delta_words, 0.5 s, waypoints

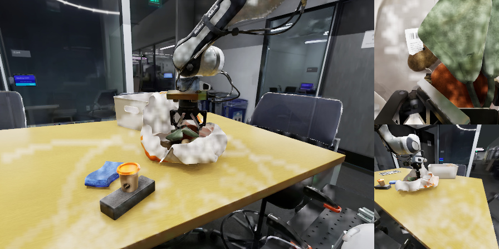R 15 230 690, 5 100 -5, -99 5 15, 66. Camera 296, 1 26 96, 100 -4 0

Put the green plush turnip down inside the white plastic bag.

R left 7 down 3 away 1 tipnear 1 ccw 1 tipleft 2 open 17
